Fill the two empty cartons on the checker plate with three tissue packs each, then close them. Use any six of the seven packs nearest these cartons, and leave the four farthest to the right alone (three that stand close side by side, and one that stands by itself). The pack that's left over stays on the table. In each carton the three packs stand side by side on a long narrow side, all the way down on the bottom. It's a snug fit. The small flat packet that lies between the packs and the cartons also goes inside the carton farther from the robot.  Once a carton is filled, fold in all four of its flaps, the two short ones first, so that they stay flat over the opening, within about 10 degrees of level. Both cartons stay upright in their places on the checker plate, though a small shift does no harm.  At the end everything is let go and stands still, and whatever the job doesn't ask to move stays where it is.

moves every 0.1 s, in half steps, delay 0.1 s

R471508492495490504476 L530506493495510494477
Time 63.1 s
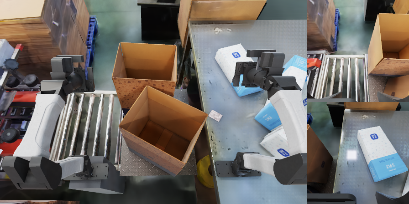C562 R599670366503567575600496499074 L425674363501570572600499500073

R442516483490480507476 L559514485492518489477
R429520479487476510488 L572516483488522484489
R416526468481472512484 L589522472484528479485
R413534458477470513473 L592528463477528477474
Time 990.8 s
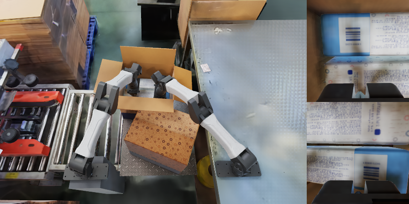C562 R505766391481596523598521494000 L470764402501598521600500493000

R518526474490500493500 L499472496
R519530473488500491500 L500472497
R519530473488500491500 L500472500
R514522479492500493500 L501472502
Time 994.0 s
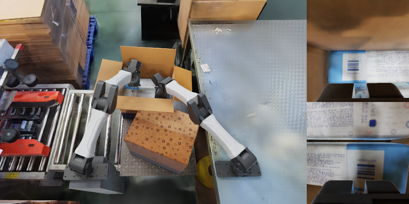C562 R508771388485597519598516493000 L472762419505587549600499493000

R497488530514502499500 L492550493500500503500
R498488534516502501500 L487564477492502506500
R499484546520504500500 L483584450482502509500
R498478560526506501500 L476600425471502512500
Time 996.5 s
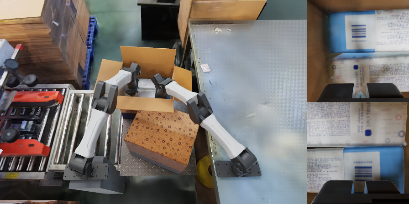C562 R509772392489596527599514492000 L466765396496599515600505492000

R494484532514502502500 L516494485506498498500
R495484529512502503500 L530492533520498493500
R493484528511502504500 L538494567530498490500
R493486528511502504500 L533506570532498489500
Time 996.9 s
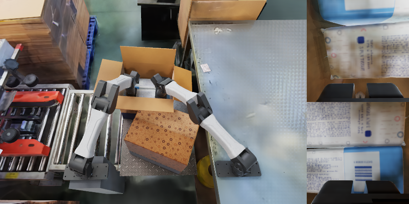C562 R509772393490595528599513492000 L464770388493600507599507492000

R495486526511502504500 L534496592542498489500
R494486525509500506500 L535488612549498488500
R496488521508500504500 L532480619552496489500
R496488515505500504500 L529472618552496489500
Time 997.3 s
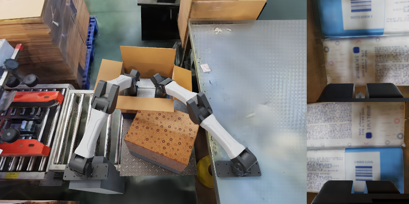C562 R508771394490595530599513492000 L466770394497599517600505492000

R497490512 L527468612548496491500
R497490510 L527466608547496492500
R499492506 L526468588538496491500
R500494500497500502500 L527470575533496490500
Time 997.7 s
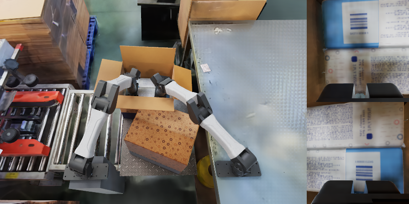C562 R508771396489594533599514492000 L467770399498597525600504493000

R498498481490498503500 L524480542518498494500
R499502466482496503500 L521490511506500495500
R500506460480494503500 L518494501502500496500
R498500444472492506500 L513494480493500498500
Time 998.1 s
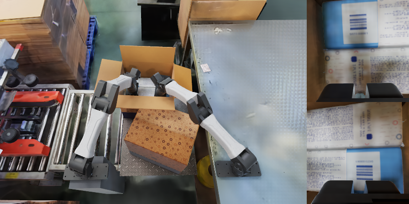C562 R508770397489594533599515492000 L467770400498597526600504493000

R495494431463490508500 L507494462484498499500
R497494430465492507500 L509492468487498500500
R498482428465492504500 L511472482492498499500
R506482422465492497500 L515454494
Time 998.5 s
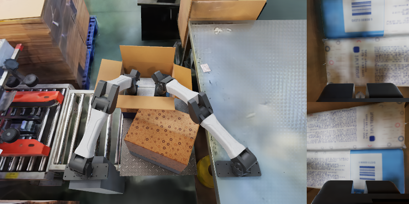C562 R507768397485594531598519492000 L465771394495598518600506493000

R506458428469492496500 L519430508504498495500
R503436435473492498500 L527408525511498492500
R502444433473492498500 L531410537516498491500
R504456432472492496500 L531422541519498488500
